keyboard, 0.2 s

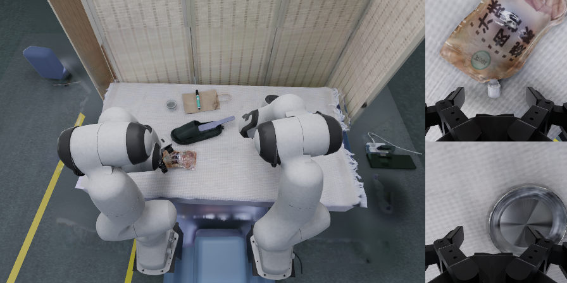R 242 1157 648, 1 100 0, 93 -1 -37, 85. L -272 1180 521, 1 100 1, 59 0 -81, 85. Camera 1212, -1 88 48, 100 1 0

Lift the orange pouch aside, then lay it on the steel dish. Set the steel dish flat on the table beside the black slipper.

R> a1 f13 L> f2
